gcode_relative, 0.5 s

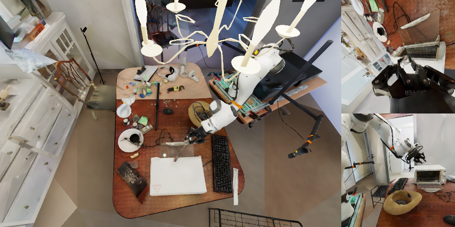R 726 303 309, 68 -10 -72, -50 66 -56, 44. Camera 991 578 1195, -24 -49 -84, -90 43 0

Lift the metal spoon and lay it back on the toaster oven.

G91 G1 X-2.7 Y63.9 Z-12.6 A16.7 B2.9 C0.9 S3.9
